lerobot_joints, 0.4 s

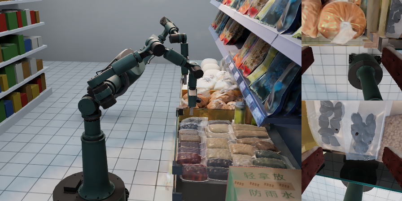R joints 75 110 106 59 8 54 15, 671 -19 128, -1 21 -98, 8 -97 -21, 62. L joints -100 74 29 -102 -137 74 -68, 624 210 235, 7 1 -100, 3 -100 -1, 70. Base. Camera 687 -1755 812, -14 93 -34, 99 15 0
{"right_j1.pos": 74.8, "right_j2.pos": 109.6, "right_j3.pos": 105.8, "right_j4.pos": 59.0, "right_j5.pos": 8.2, "right_j6.pos": 53.9, "right_j7.pos": 15.0, "right_grip.pos": 72, "left_j1.pos": -100.0, "left_j2.pos": 74.4, "left_j3.pos": 28.9, "left_j4.pos": -101.8, "left_j5.pos": -136.5, "left_j6.pos": 74.4, "left_j7.pos": -68.1, "left_grip.pos": 81, "forward.pos": 0.0, "left.pos": 0.0, "turn_left.pos": 0.0}

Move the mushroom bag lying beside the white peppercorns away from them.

{"done": true}
